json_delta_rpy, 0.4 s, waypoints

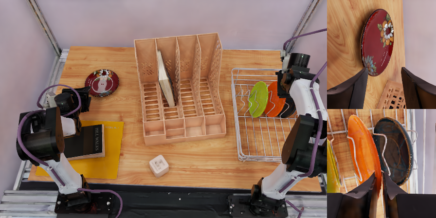R 393 -442 145, 54 -29 -79, -14 -96 25, 7. L 433 355 78, 91 12 -40, 41 -16 90, 46. Camera -172 8 961, 52 2 -86, 2 -100 -1

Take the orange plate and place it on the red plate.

{"right": {"position": {"x": -23.3, "y": -12.4, "z": 136.1}, "rotation": {"roll": 0.7, "pitch": -0.9, "yaw": 0.3}, "grip": 0.00}, "left": {"position": {"x": -116.3, "y": -115.9, "z": 79.5}, "rotation": {"roll": 0.0, "pitch": 4.0, "yaw": -16.6}, "grip": 0.55}}
